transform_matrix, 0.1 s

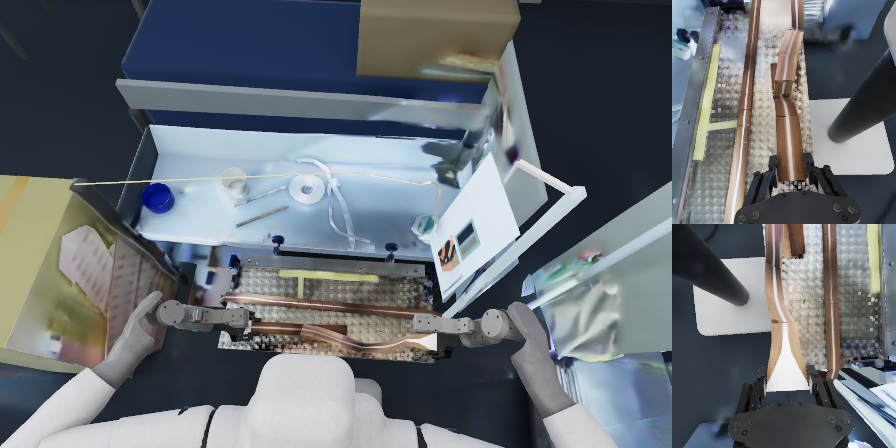R 242 -274 190, 1 40 -92, 100 -2 1, 47. L 254 196 148, 9 -70 -71, -100 -6 -6, 31. Camera 36 -34 1229, 46 3 -89, 7 -100 1
right matrix: 0.015 1.000 0.015 0.242 0.917 -0.019 0.398 -0.274 0.398 0.008 -0.917 0.190; gripper: 0.047
left matrix: -0.002 -0.996 0.088 0.254 -0.710 -0.060 -0.702 0.196 0.705 -0.064 -0.707 0.148; gripper: 0.031

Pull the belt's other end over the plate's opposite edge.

right matrix: 0.014 1.000 0.013 0.241 0.920 -0.018 0.392 -0.280 0.392 0.006 -0.920 0.189; gripper: 0.036
left matrix: -0.004 -0.993 0.118 0.259 -0.716 -0.079 -0.694 0.216 0.698 -0.087 -0.711 0.165; gripper: 0.021
